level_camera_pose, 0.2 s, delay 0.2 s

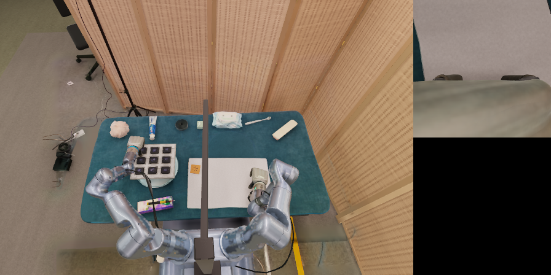R 227 1204 474, -46 88 10, 22 0 98, 57, tips -21 88 126, -35 133 145, -32 80 87, -47 77 77, -62 78 66. L -391 1181 659, 12 99 2, 1 -2 100, 47, tips 1 87 125, 17 129 143, 24 77 98, 36 78 78, 52 78 69. Camera 1287, -1 85 53, 100 1 0
R557801369454588510522500598057t500500500i500500500m500500500r500500500l500500500 L402795415512599502501498600047t500500500i500500500m500500500r500500500l500500500

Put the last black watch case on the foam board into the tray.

R557801369454588510522500598061i500499500 L402789414512599501501498600054i500499500
